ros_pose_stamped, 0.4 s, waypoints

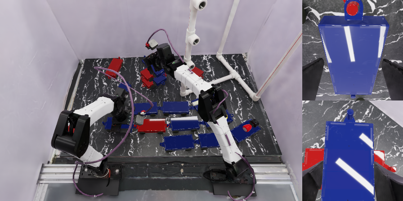R 563 71 156, 69 53 -49, 64 -76 9, 72. L 239 236 41, 1 -18 -98, -100 9 -2, 92. Camera -175 15 939, 53 6 -84, 4 -100 -5
right_pose: {position: {x: 0.5633, y: 0.0709, z: 0.1556}, orientation: {x: -0.803, y: -0.318, z: -0.485, w: 0.136}}
right_gripper: {position: 0.0722}
left_pose: {position: {x: 0.2390, y: 0.2361, z: 0.0408}, orientation: {x: 0.673, y: -0.734, z: 0.071, w: 0.060}}
left_gripper: {position: 0.0917}

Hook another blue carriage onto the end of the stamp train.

right_pose: {position: {x: 0.5582, y: 0.0678, z: 0.2166}, orientation: {x: -0.782, y: -0.310, z: -0.522, w: 0.144}}
right_gripper: {position: 0.0582}
left_pose: {position: {x: 0.2661, y: 0.2385, z: 0.0974}, orientation: {x: 0.718, y: -0.683, z: 0.130, w: 0.035}}
left_gripper: {position: 0.0918}
